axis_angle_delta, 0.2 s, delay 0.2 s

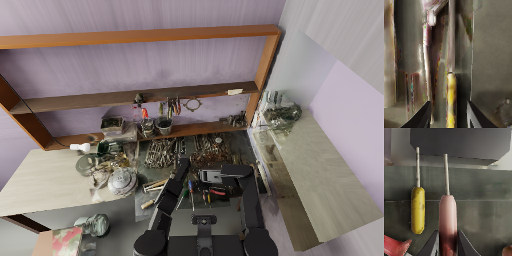R 413 -45 61, -37 -3 -93, -8 100 0, 17. L 645 99 40, 39 4 -92, 10 -99 0, 33. Camera -122 54 1273, 69 -2 -72, -2 -100 1

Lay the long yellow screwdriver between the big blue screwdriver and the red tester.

right position: 0.1 -0.1 -1.6; rotation: -0.48 -0.87 -0.06 0.4; gripper: 0.0
left position: 0.5 -0.1 -1.2; gripper: 3.4
